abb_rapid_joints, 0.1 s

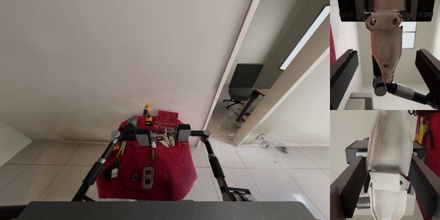R joints 119 -97 -83 -59 81 92 -2, 559 -12 151, 0 100 0, 0 0 -100, 31. L joints -97 -92 108 -96 -85 73 -14, 520 29 150, 0 -100 0, 1 0 100, 45. Torso joints 555. Base. Camera 139 1 718, 77 0 -63, 0 -100 0
T_ROB_R: MoveAbsJ [119.1,-96.9,-83.3,-59.1,80.8,92.0,-2.3], vmax, fine, tool0;
T_ROB_R: g_MoveTo 31.2;
T_ROB_L: MoveAbsJ [-96.8,-92.3,107.6,-96.1,-85.5,72.6,-14.2], vmax, fine, tool0;
T_ROB_L: g_MoveTo 45.2;
Set_torso [554.6];
Set_base [0.0,0.0,0.0];

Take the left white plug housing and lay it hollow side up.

T_ROB_R: MoveAbsJ [118.1,-95.4,-86.1,-66.0,76.0,91.8,4.1], vmax, fine, tool0;
T_ROB_R: g_MoveTo 0.0;
T_ROB_L: MoveAbsJ [-96.4,-89.5,107.1,-99.9,-83.1,72.7,-19.9], vmax, fine, tool0;
T_ROB_L: g_MoveTo 39.2;
